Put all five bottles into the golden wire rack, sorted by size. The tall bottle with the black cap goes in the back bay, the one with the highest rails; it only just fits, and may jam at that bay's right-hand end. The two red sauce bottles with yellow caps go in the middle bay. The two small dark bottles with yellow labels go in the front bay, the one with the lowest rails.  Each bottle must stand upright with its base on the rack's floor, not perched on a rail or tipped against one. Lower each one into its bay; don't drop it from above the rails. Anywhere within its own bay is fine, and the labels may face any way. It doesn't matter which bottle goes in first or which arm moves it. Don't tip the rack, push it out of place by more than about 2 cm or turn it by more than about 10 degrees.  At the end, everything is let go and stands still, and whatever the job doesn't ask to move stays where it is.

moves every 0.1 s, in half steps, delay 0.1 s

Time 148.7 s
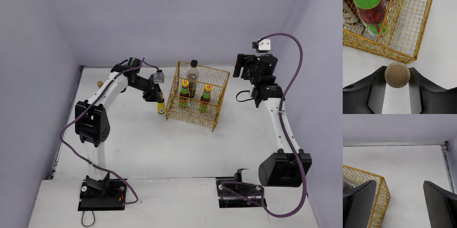C559 R579652404502528596600499498067 L490689387585552497499497400029

L499496502
L499496502
hold
hold
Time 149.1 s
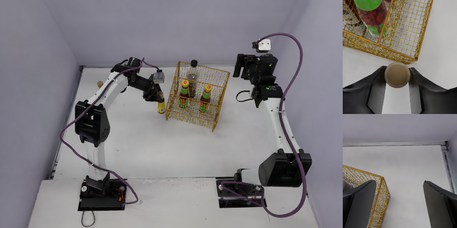C559 R579652404502528596600499498067 L490688387585552498498498400029

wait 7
L496482500500492500490
L490466501500486500490
L485444503500470500490
L476432505499458502490
L473438507497448505490
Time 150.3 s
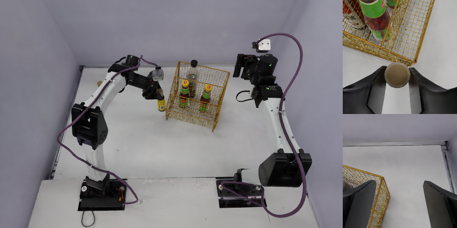C559 R579652404502528596600499498067 L490680386587550505506500400028

L471444518494442506490
L474458524494438506490
L478468526493436505490
L482472527493436505490
